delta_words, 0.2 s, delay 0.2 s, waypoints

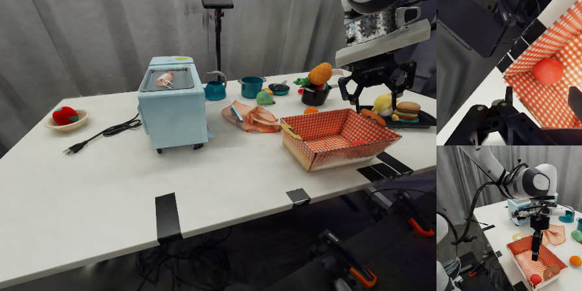R 403 216 422, 35 90 -26, -75 44 49, 65. Camera 382, -1 61 79, 100 2 0

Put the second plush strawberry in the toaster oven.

R right 2 down 27 cw 1 close 1
